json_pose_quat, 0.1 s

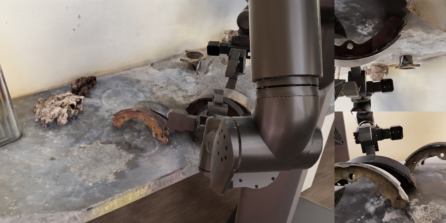R 225 -206 86, -22 94 -24, 3 -24 -97, 56. L 203 -69 86, 44 -87 -21, 2 -22 97, 56. Camera -166 719 635, 47 -68 -56, -82 -57 0
{"right": {"position": [0.225, -0.206, 0.086], "rotation": [0.611, -0.784, -0.082, 0.078], "gripper": 0.056}, "left": {"position": [0.203, -0.069, 0.086], "rotation": [0.605, 0.764, 0.148, 0.169], "gripper": 0.056}}

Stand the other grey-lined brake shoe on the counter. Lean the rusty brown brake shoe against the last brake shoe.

{"right": {"position": [0.229, -0.223, 0.129], "rotation": [0.612, -0.783, -0.083, 0.079], "gripper": 0.057}, "left": {"position": [0.193, -0.054, 0.128], "rotation": [0.606, 0.763, 0.146, 0.168], "gripper": 0.057}}
